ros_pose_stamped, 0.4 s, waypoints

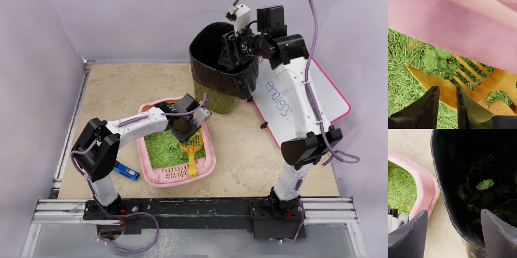R 424 -108 374, 60 60 -53, 68 -73 -5, 50. L 266 37 79, 23 -28 -93, -77 -64 0, 19. Camera -163 1 946, 48 0 -88, 0 -100 0
right_pose: {position: {x: 0.4238, y: -0.1080, z: 0.3737}, orientation: {x: -0.820, y: -0.308, z: -0.440, w: 0.199}}
right_gripper: {position: 0.0504}
left_pose: {position: {x: 0.2662, y: 0.0372, z: 0.0789}, orientation: {x: 0.891, y: -0.415, z: 0.167, w: 0.081}}
left_gripper: {position: 0.0193}

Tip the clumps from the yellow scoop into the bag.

right_pose: {position: {x: 0.3188, y: -0.0615, z: 0.3286}, orientation: {x: -0.882, y: -0.211, z: -0.402, w: 0.126}}
right_gripper: {position: 0.0497}
left_pose: {position: {x: 0.2367, y: 0.1093, z: 0.1620}, orientation: {x: 0.834, y: -0.418, z: 0.321, w: 0.165}}
left_gripper: {position: 0.0455}
